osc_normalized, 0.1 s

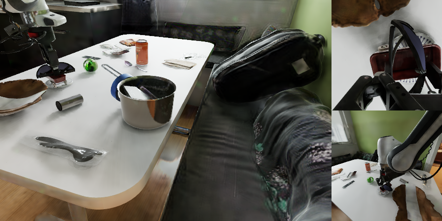R 574 324 61, 7 -2 -100, 16 99 0, 56. Camera 272 -507 356, 66 56 -50, 66 -75 4

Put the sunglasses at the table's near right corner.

[0.005, 0.004, -0.004, 0.000, 0.000, 0.000, 0.67]
